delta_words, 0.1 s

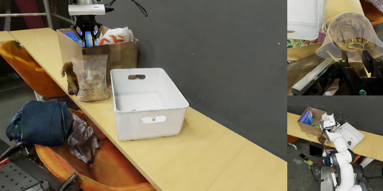R -238 252 820, 1 100 5, -96 3 -29, 32. Camera 549, 2 54 84, 100 -5 0

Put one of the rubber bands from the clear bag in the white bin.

R left 15 down 16 away 17 cw 1 tipright 1 close 1
